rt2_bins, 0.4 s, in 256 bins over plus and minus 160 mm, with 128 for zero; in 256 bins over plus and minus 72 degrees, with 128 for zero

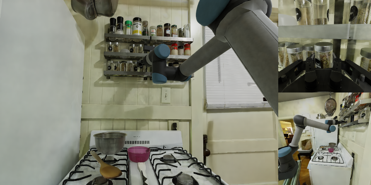R 814 116 549, 100 -5 0, -5 -100 1, 41. Camera -61 502 277, 92 -38 9, -38 -92 1

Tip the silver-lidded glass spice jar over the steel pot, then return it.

0 128 128 126 128 128 128 254
